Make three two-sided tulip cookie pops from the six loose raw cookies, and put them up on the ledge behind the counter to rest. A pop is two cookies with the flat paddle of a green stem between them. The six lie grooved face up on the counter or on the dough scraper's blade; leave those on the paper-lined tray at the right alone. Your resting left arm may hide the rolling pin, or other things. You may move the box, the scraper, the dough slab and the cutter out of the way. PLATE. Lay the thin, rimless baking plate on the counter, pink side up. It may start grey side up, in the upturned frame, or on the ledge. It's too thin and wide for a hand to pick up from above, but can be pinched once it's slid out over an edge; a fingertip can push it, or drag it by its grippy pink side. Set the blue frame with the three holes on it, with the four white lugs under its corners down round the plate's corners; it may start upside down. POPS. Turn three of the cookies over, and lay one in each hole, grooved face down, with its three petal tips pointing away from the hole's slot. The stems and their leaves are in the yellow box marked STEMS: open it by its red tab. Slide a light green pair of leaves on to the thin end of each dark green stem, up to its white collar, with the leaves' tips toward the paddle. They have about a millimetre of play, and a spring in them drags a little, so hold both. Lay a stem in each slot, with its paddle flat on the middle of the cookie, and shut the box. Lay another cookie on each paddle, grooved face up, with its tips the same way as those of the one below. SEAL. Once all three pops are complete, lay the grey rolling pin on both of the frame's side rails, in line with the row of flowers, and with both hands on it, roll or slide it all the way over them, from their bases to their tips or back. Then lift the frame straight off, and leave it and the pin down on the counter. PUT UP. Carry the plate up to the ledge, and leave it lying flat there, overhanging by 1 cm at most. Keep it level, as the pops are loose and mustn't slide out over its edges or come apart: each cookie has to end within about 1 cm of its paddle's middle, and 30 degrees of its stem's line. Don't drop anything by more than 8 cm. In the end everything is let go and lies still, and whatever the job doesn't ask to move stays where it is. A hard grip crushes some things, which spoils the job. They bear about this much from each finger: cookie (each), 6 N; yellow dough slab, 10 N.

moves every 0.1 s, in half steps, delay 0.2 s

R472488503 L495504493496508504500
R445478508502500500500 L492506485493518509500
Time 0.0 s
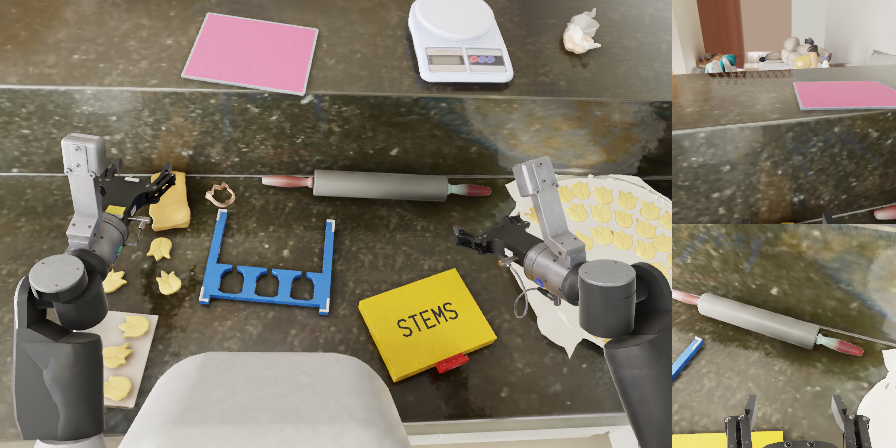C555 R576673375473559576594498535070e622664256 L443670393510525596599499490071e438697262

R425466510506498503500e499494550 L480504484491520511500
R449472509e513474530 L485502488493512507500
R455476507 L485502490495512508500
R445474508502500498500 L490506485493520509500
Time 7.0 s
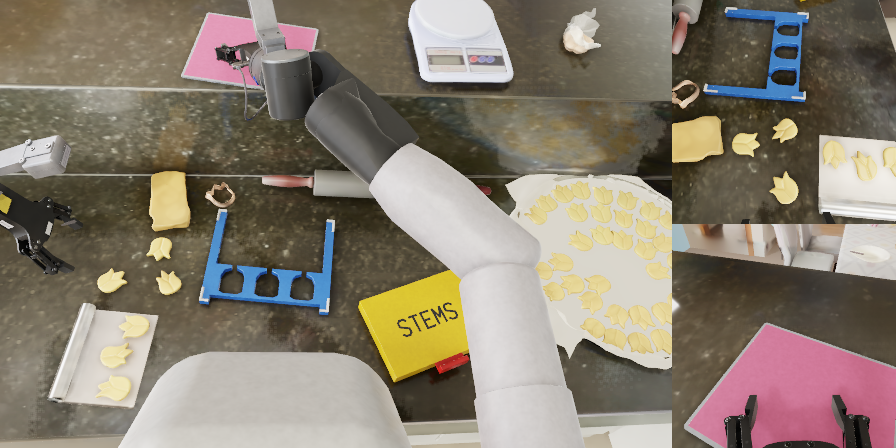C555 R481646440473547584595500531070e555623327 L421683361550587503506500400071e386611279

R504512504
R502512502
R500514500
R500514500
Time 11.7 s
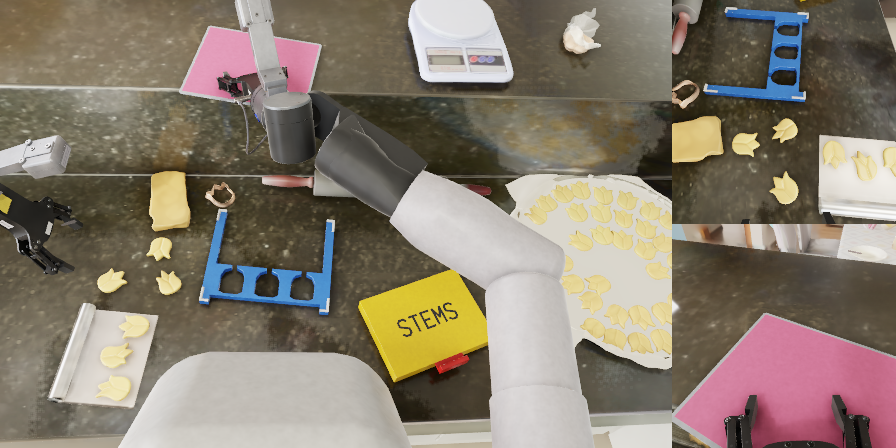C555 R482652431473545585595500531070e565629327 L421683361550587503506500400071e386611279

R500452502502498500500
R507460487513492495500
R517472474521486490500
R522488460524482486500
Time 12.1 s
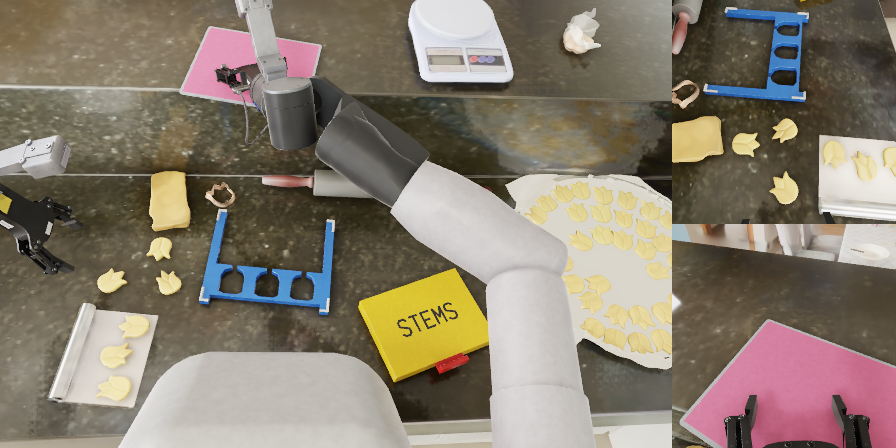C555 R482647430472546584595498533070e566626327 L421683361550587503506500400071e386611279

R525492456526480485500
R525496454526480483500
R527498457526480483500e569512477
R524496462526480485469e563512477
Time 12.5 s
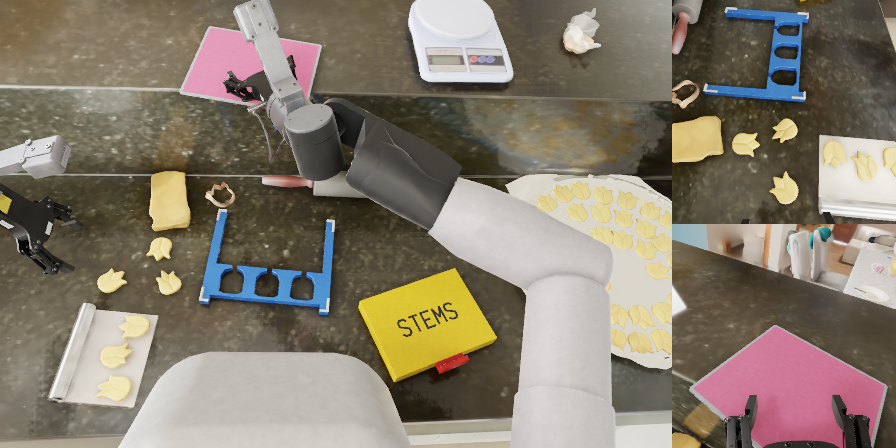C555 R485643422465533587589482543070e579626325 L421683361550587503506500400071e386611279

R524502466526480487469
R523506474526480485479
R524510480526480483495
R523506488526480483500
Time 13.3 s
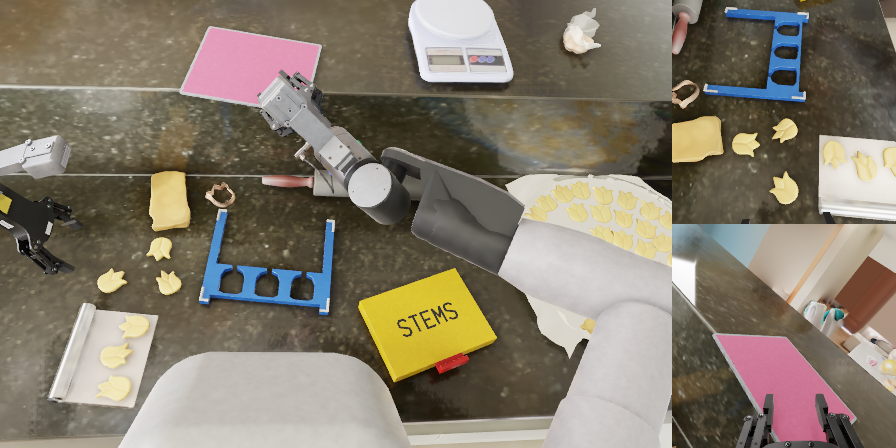C555 R493643413443510582565444552039e599627316 L421683361550587503506500400071e386611279

R526510499526482485500
R524510499526482483500
R524508499526482483500
R524508499526482485500e513512489
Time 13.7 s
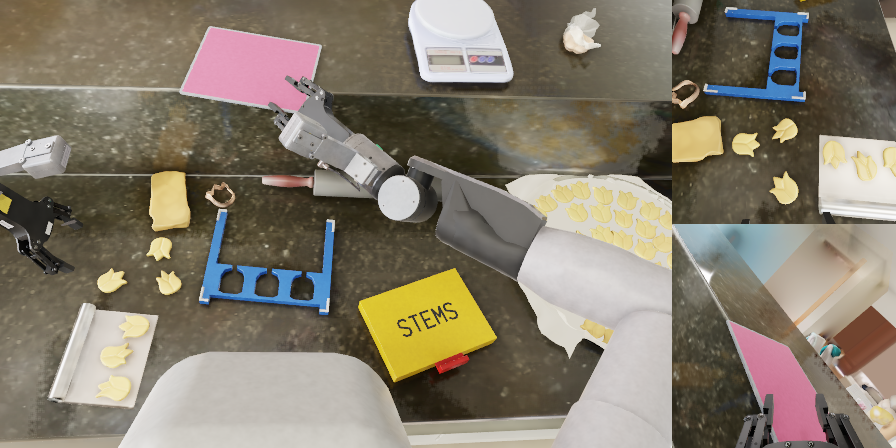C555 R496644411432502574550428548039e603627313 L421683361550587503506500400071e386611279

R526508499526482485500e511514491
R526510499526482485500
R524508499526480485500
R522512498526480485500
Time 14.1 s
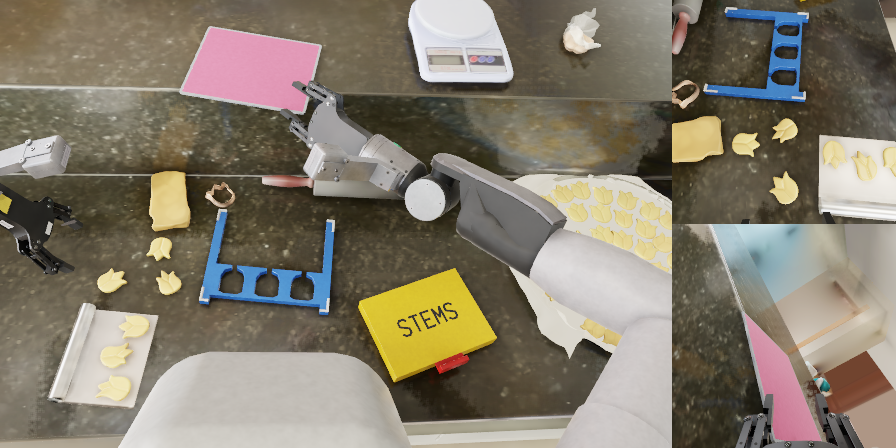C555 R500645410422497563534414538039e605628312 L421683361550587503506500400071e386611279

R522512498526482485500
R520512498526482483500
R520512498526480483500
R520510498526480485500
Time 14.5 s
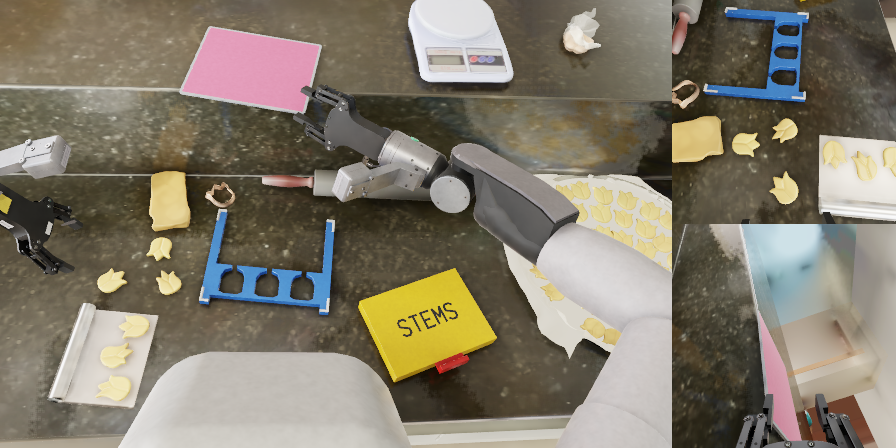C555 R504647409414496550519405524039e604628312 L421683361550587503506500400071e386611279

R520508498526482485500
R518514504522484486500
R515516512519486488500
R508520519511492493500
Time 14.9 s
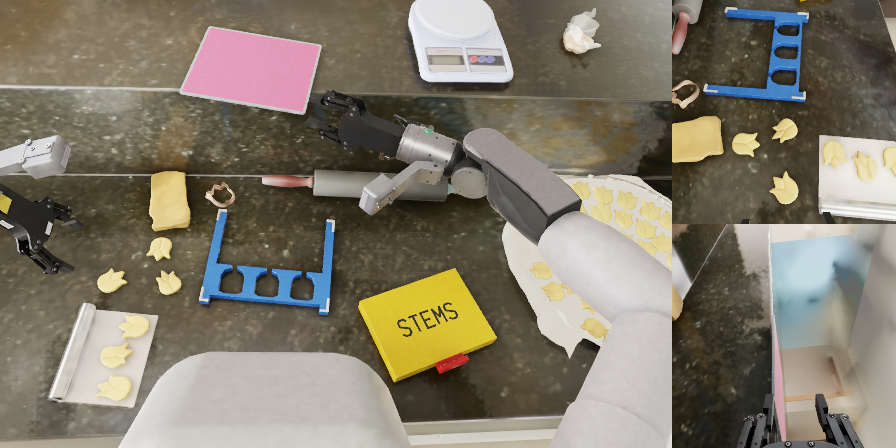C555 R508649408407498537505400507039e601629315 L421683361550587503506500400071e386611279

R504516521
R500514516
R501510512
R499510510
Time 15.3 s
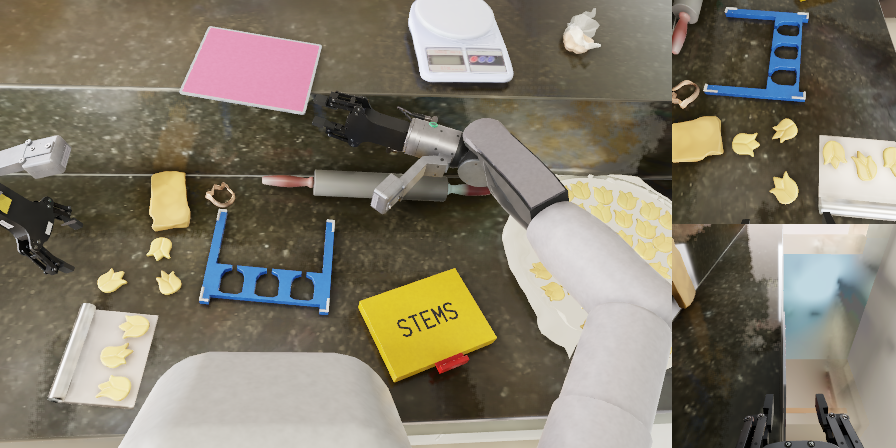C555 R510652411405500532500400500039e596631318 L421683361550587503506500400071e386611279

R499508510
R499510510
R501508510
R500506504
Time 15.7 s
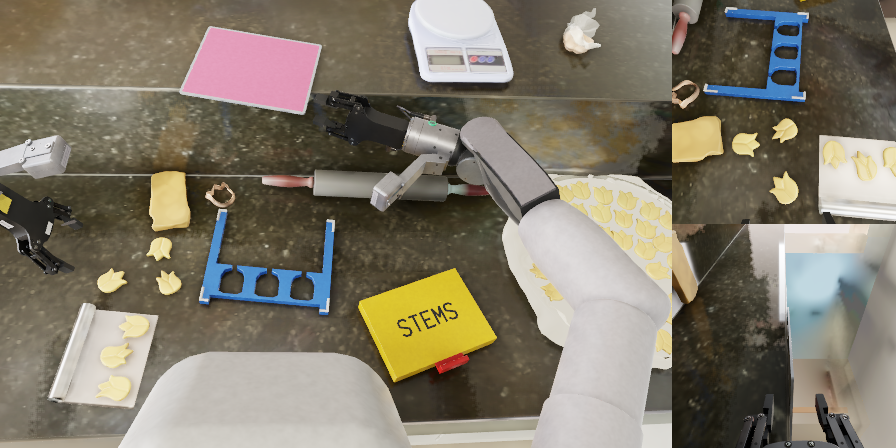C555 R510654414405500532500400500039e593632320 L421683361550587503506500400071e386611279

hold
hold
hold
R482498498500498500476
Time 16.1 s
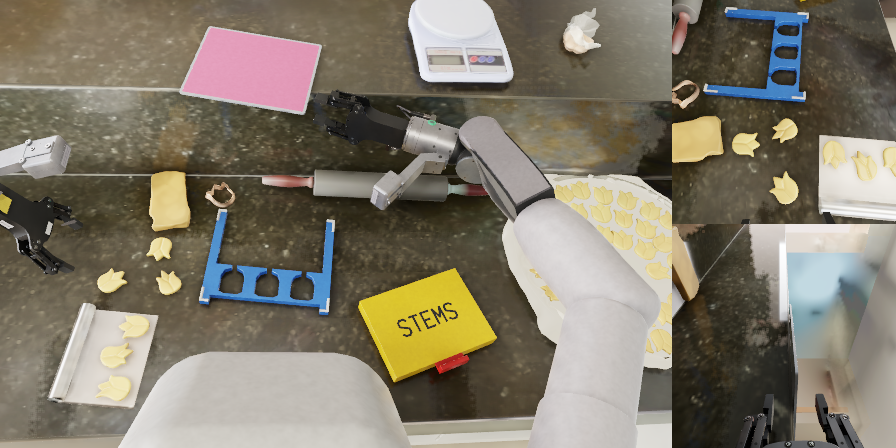C555 R510655415405500532500400500039e591633320 L421683361550587503506500400071e386611279

R468498499500498500476
R472496499502498500484
R478498502
R479498506
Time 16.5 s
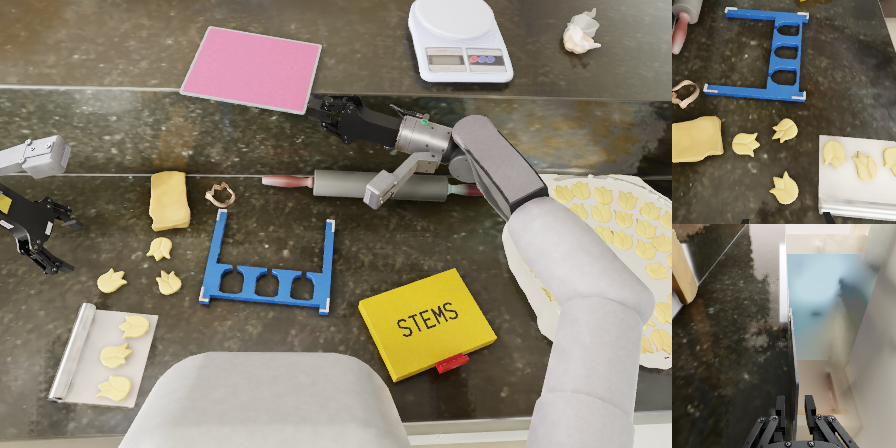C555 R507655415405500531500400500017e589633321 L421683361550587503506500400071e386611279

R477498506
R488500503
R490500503
R489500505
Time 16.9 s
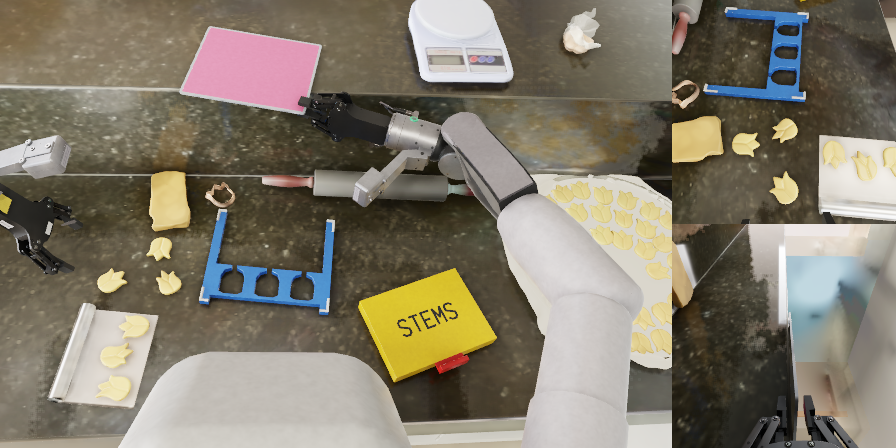C555 R503654415405500531500400500016e586633322 L421683361550587503506500400071e386611279

R485500504
R485500506
R487500505
R494500501500500500484
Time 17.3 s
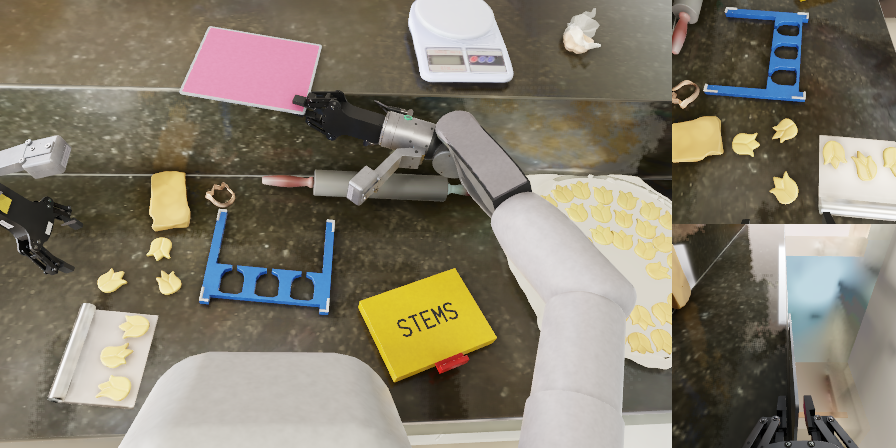C555 R500654416405500531500400499016e585634323 L421683361550587503506500400071e386611279

R500500502500502500484
R502500502500502500493
hold
hold
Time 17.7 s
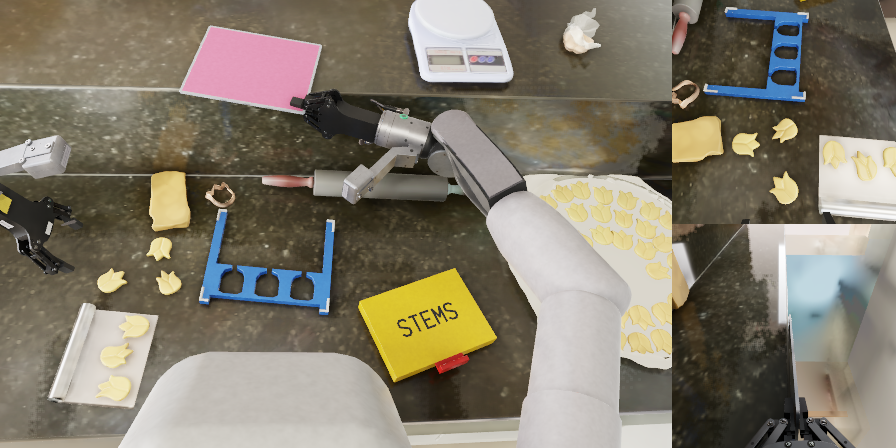C555 R499654417405500531500400499003e584634323 L421683361550587503506500400071e386611279

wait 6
R499484488
R501468476
R505464450500496500497
R509468435
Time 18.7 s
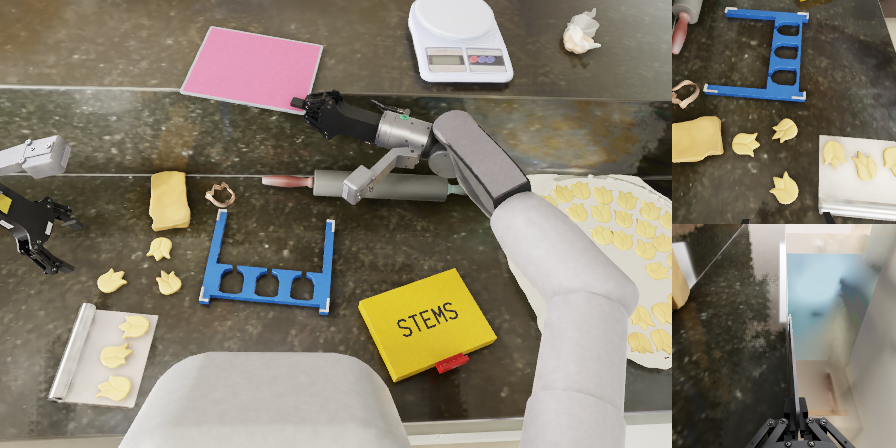C555 R499653415405500532500400500003e587633322 L421683361550587503506500400071e386611279

R510480445
R512488443500494502497
R513496435500492502497
R518498427500494502497
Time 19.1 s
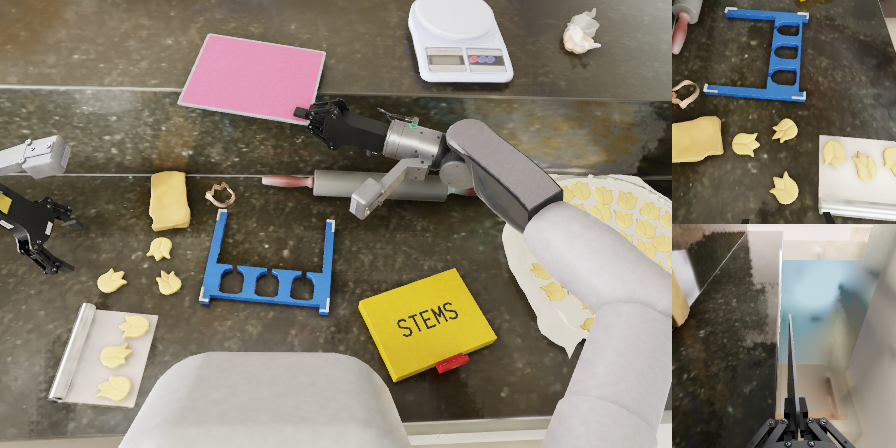C555 R501649404405501530499400500003e599628316 L421683361550587503506500400071e386611279

R511496451
R511496451500496502497e535508470
R513500437502494500497e540512464
R518500427500492502497
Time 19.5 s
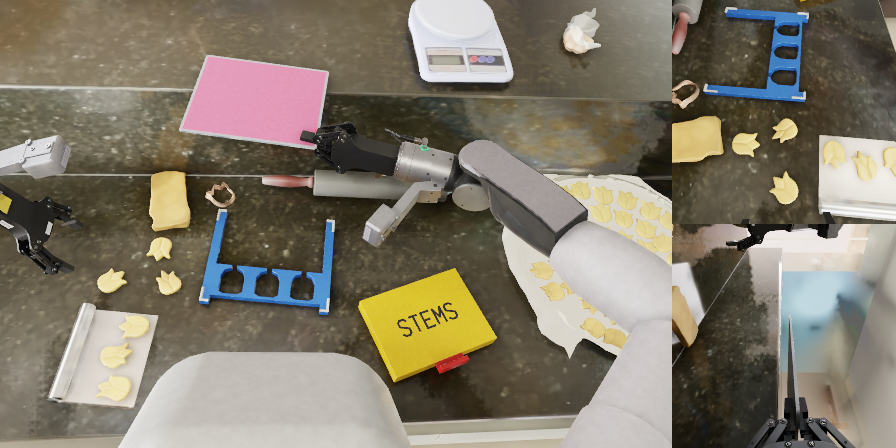C555 R503650392403501526499400500003e607628310 L421683361550587503506500400071e386611279

R511498453
R509500453
R509506439502496500497
R512512425500494500497
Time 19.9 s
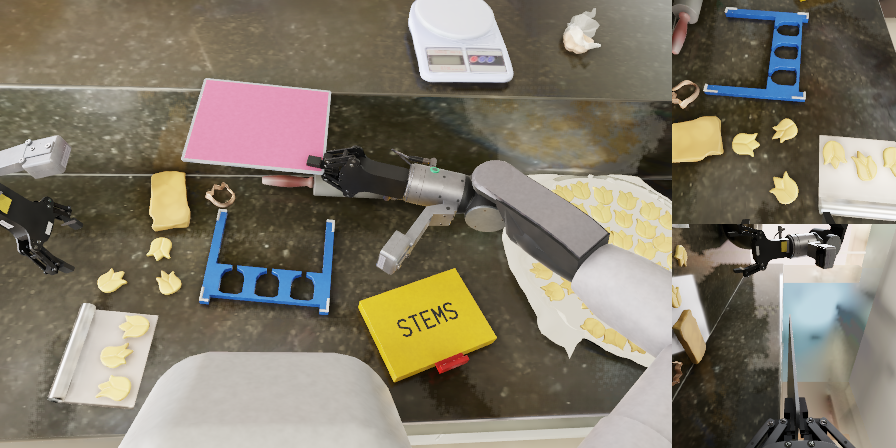C555 R506650381403501522499400500003e614629303 L421683361550587503506500400071e386611279

R507506454
R507512456498498500497
R506518444500496498497
R507524430500496496497
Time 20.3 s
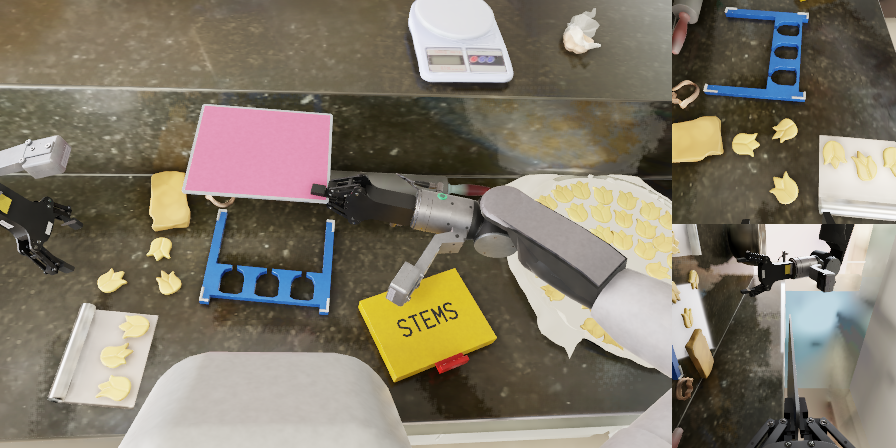C555 R508652370402501520499400500003e619629296 L421683361550587503506500400071e386611279

R503528432500496496497
R501532432e521516458
R501534434498498498497e520516460
R501538438496498496497
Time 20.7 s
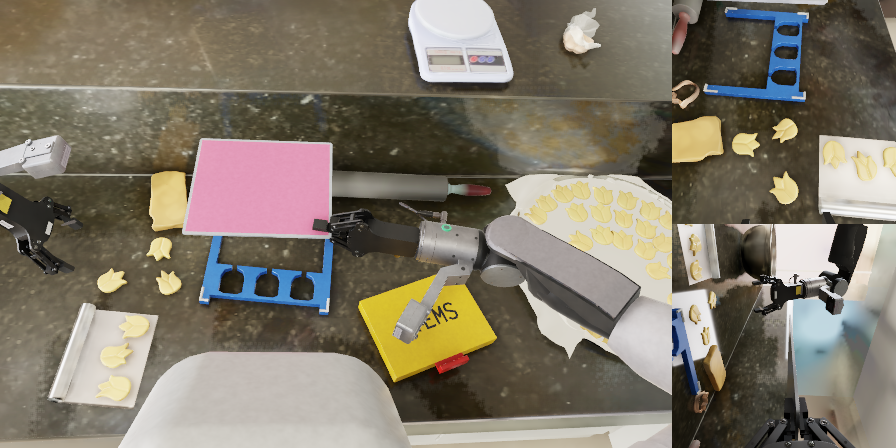C555 R509658357402504517495400499003e624629289 L421683361550587503506500400071e386611279

R496542439499498494497
R494546439499500494497
R496528459
R496528459498498498497
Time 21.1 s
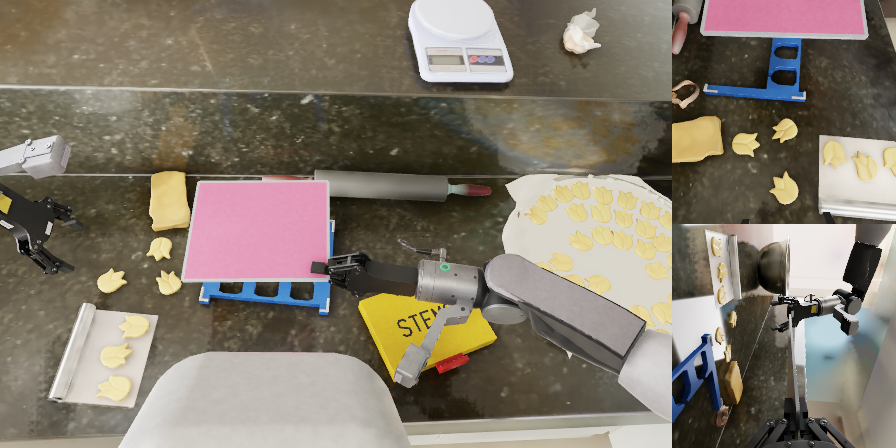C555 R509666345402509516491400499003e627631282 L421683361550587503506500400071e386611279

R495538453501498494497
R492548441499498494497
R496530459
R497530457496500498497
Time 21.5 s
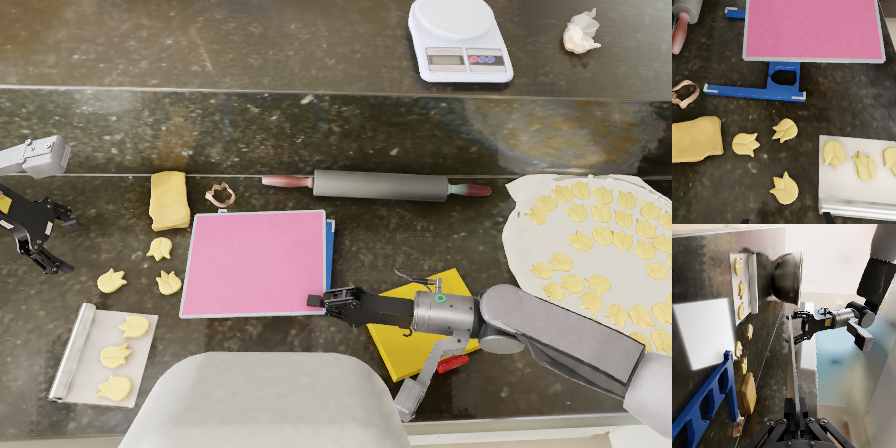C555 R508673336402513515487401499003e628632279 L421683361550587503506500400071e386611279

R495538451499500494497
R492548439499500494497
R494530459
R494532459496498498497
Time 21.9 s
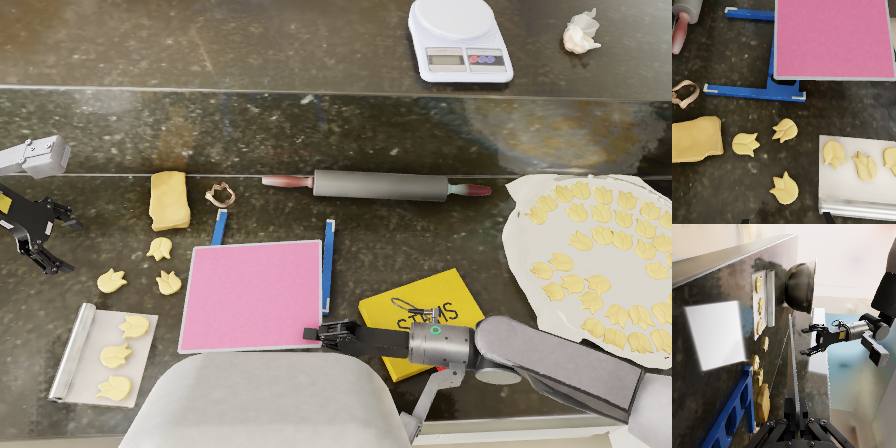C555 R507681327403517515483402499003e629632275 L421683361550587503506500400071e386611279

R495538457499498494497
R495540451
R495524467
R496522477498500500497
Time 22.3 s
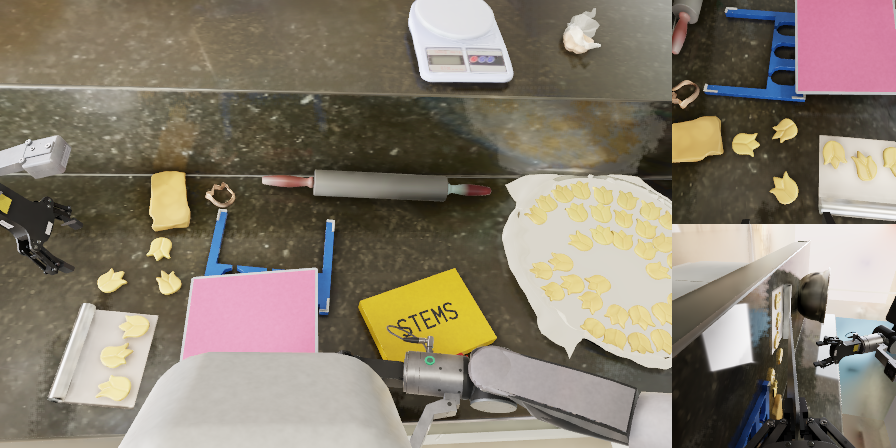C555 R506689319403521515479402499003e629633274 L421683361550587503506500400071e386611279

R496522481
R496524479498500498497
R498520484
R497510490
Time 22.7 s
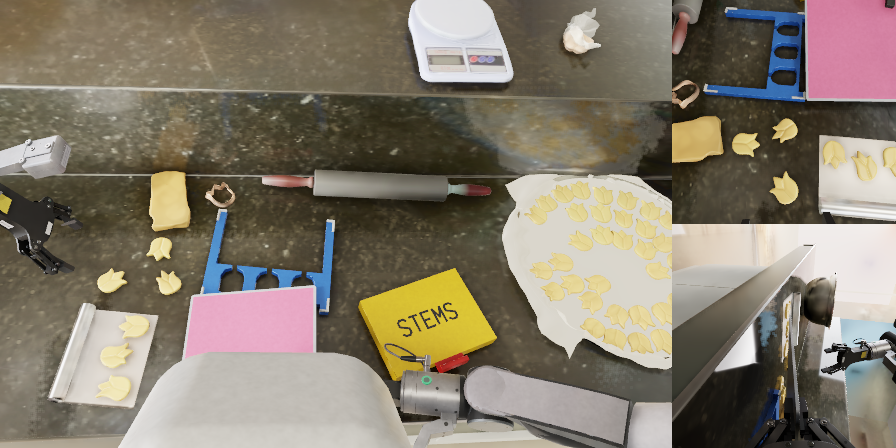C555 R506694314404522515478403499003e629634274 L421683361550587503506500400071e386611279

R497508494
R496510496
R498514496e498514500
R498514496e498514500
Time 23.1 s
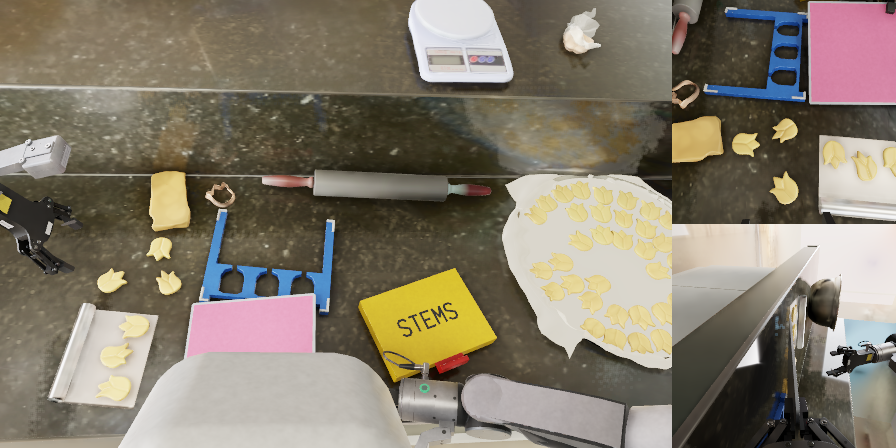C555 R506696313404523515477403500003e629635275 L421683361550587503506500400071e386611279

R498514496
R498510496
R498506498
R498504498
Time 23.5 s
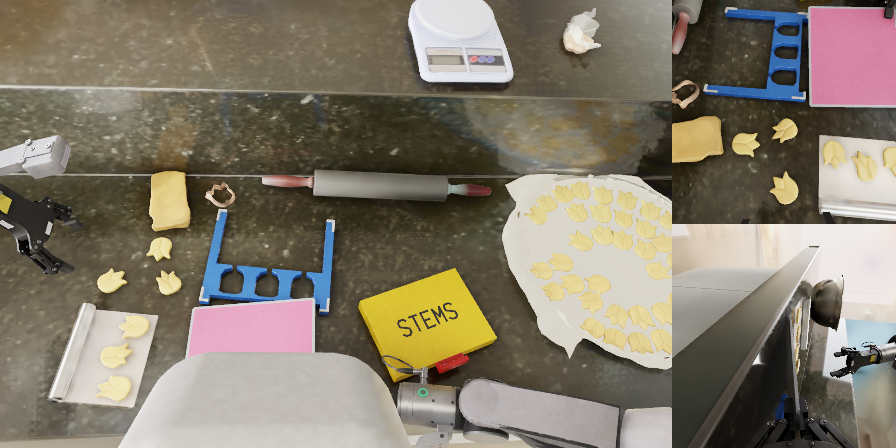C555 R506699312404523515477403500003e629637275 L421683361550587503506500400071e386611279

hold
hold
hold
R498502496 L516504500500500504460
R497500492 L532508497499502508460
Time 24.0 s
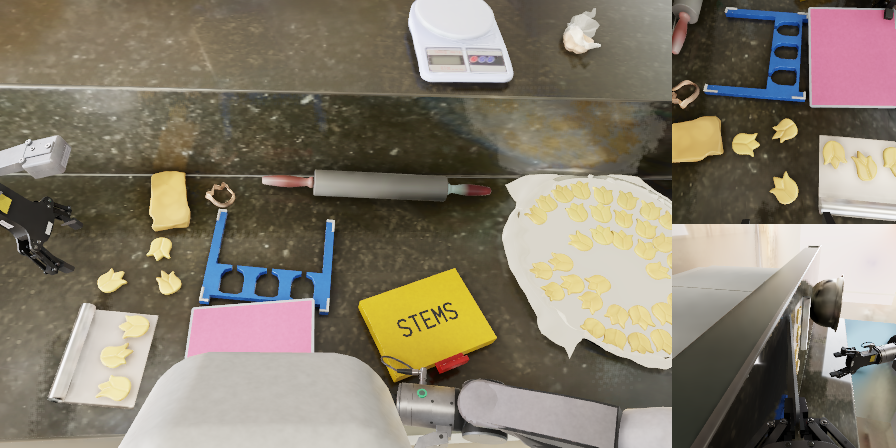C555 R506699312404522515477403500003e629637275 L421683361550587503506500400071e386611279

R499504492497496494514 L541510494499504508467
R504510496492494485509 L541510494499504508486
R506506503494492479516 L539512494499502508495
R504502504498488478509 L541512494501502508500
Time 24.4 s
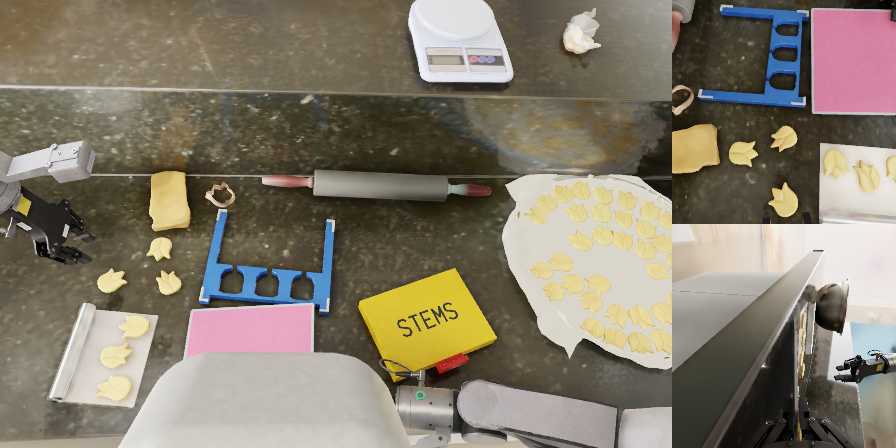C555 R506701311404527513473404502009e629637275 L427685361546589503505500400029e387610280

R502502504501480476506 L541512494501502508500
R500504504503476474500 L541510494499504508500
R499504506505476472500 L541510494499504510500
R500504504503476472500 L541510496499502510500
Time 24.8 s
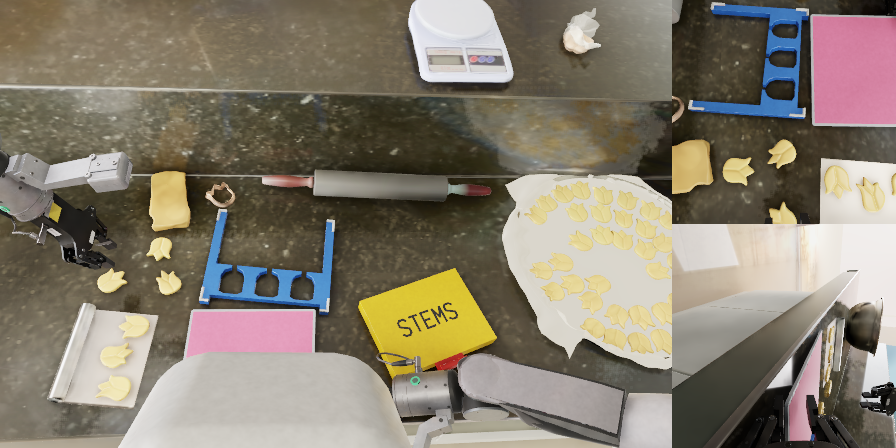C555 R507705309410544501456410502021e628635277 L435687360541591502504501400026e388609281

R503500506504486484500 L541510496499504508500
R509498509505494494500 L541510496501504508500e510502517
R517496508 L543512495501502508500e510502517
R519492508 L545512493499502506500
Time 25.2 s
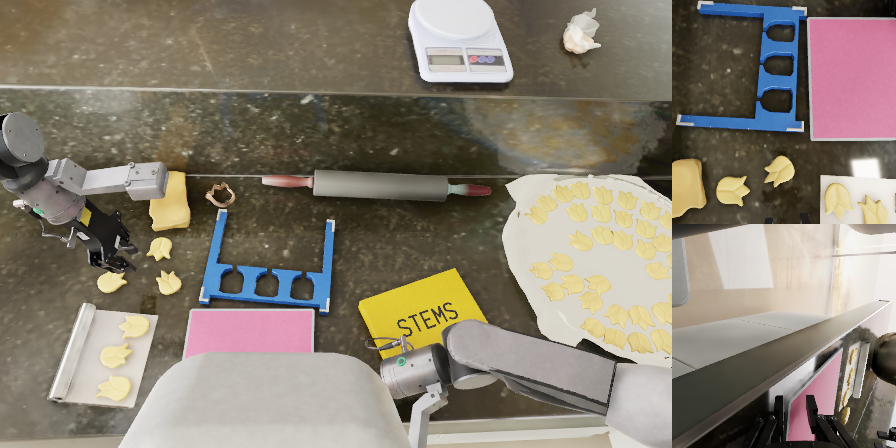C555 R508706309418557490443418494021e627635282 L442689360535594501502501400026e391607285

R521488510 L543510495499504508500
R521482510 L543510495499504508500
R520462516500502502500 L543512495499502508500
R520446524 L543512495499502508500
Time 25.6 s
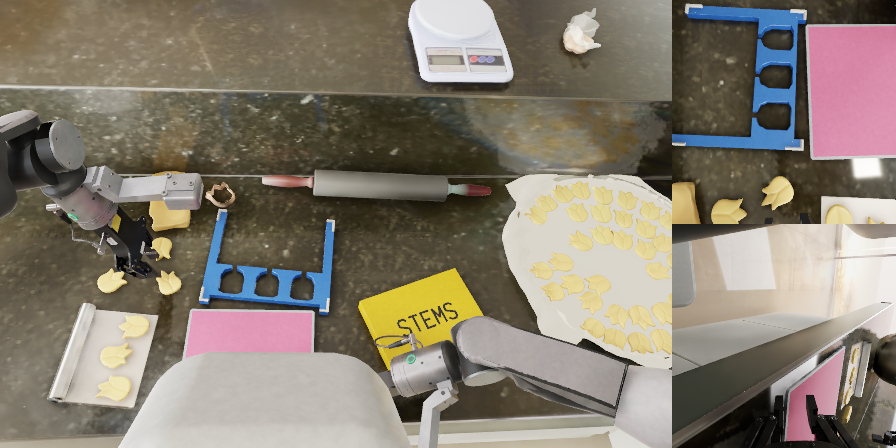C555 R512705310419558489442418494021e628634279 L451691359530596501501501400026e394606289

R519452530492512499508 L543512495499504508500
R519466528482518498508 L543510495499504508500
R521476526478522498506 L543512495499502508500
R523480529476524497500 L543512495501502508500
